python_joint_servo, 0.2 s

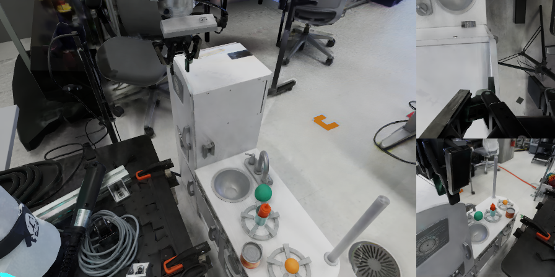R joints 21 16 16 -119 -6 133 -50, 458 352 450, -3 0 -100, -100 -2 3, 44. Camera 281 -330 874, 26 65 -72, 93 -37 0
arm.servo_j([0.373, 0.278, 0.287, -2.079, -0.096, 2.321, -0.868])
arm.gripper.move(0.044)

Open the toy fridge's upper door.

arm.servo_j([0.379, 0.292, 0.286, -2.051, -0.123, 2.326, -0.884])
